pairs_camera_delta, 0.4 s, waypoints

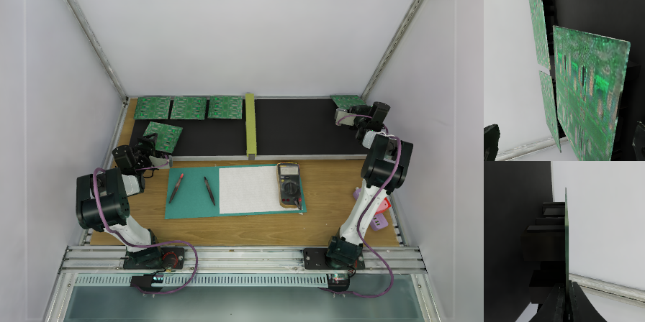R 465 -218 1097, -3 -60 80, 1 -80 -60, 2. L -335 -61 1021, 24 -61 75, -8 76 64, 88. Camera 950, 0 -51 -86

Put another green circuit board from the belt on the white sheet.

R: position x=-4 y=-2 z=+4 rotation rx=+2.4 ry=-0.1 rz=-1.1 grip=-2 | L: position x=-5 y=-9 z=+6 rotation rx=-0.3 ry=-0.5 rz=-1.6 grip=+1
